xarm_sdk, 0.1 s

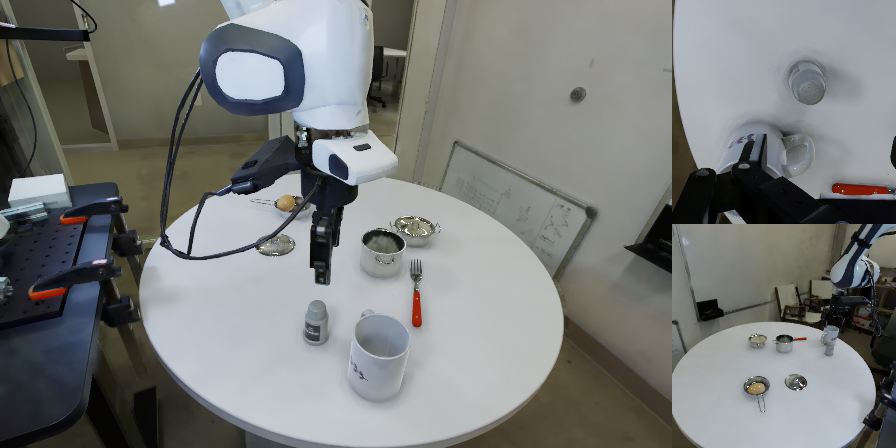R 504 -222 156, 3 0 -100, 53 85 2, 88. Camera 329 -599 475, 38 77 -51, 91 -40 6
arm.set_servo_cartesian([503.6, -222.3, 156.1, 178.9, 1.2, 148.2])
arm.set_gripper_position(850)

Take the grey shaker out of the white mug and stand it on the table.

arm.set_servo_cartesian([491.0, -217.9, 162.9, 180.0, 0.0, 148.6])
